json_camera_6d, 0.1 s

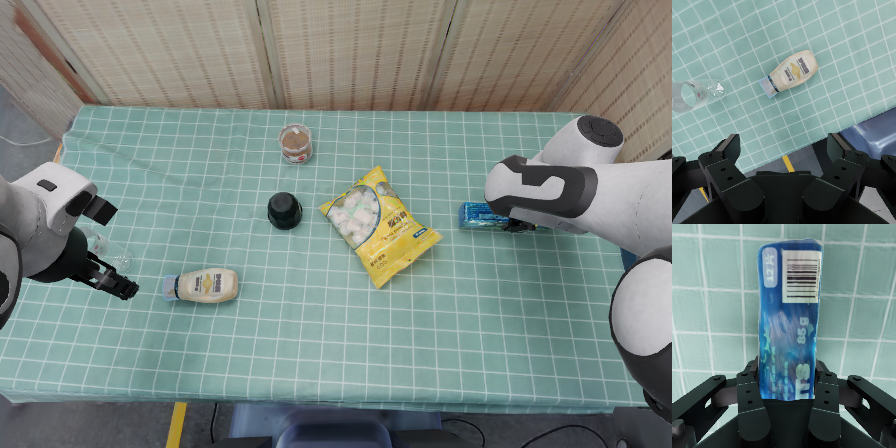R 390 -19 895, -2 37 93, -1 93 -37, 44. L -337 77 577, 1 38 92, 89 42 -19, 85. Camera 858, -1 -38 -92
{"right": {"position": [0.390, -0.019, 0.895], "rotation": [1.000, 0.023, 0.018, -0.014, 0.927, -0.374], "gripper": 0.044}, "left": {"position": [-0.337, 0.077, 0.577], "rotation": [0.459, -0.823, 0.334, 0.888, 0.419, -0.186], "gripper": 0.085}}

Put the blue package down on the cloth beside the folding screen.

{"right": {"position": [0.397, -0.022, 0.900], "rotation": [1.000, -0.005, -0.007, 0.001, 0.924, -0.382], "gripper": 0.044}, "left": {"position": [-0.337, 0.077, 0.577], "rotation": [0.459, -0.823, 0.334, 0.888, 0.420, -0.187], "gripper": 0.085}}
